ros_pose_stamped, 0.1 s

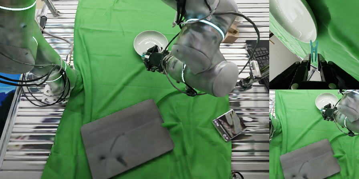R 402 118 95, -47 61 -63, -29 -79 -55, 12. Camera 363 -315 726, -1 37 -93, 100 1 -1
pose: {position: {x: 0.4018, y: 0.1181, z: 0.0946}, orientation: {x: -0.901, y: 0.060, z: 0.283, w: 0.322}}
gripper: {position: 0.0122}

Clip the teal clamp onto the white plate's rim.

pose: {position: {x: 0.4009, y: 0.1183, z: 0.0943}, orientation: {x: -0.897, y: 0.073, z: 0.291, w: 0.323}}
gripper: {position: 0.0000}
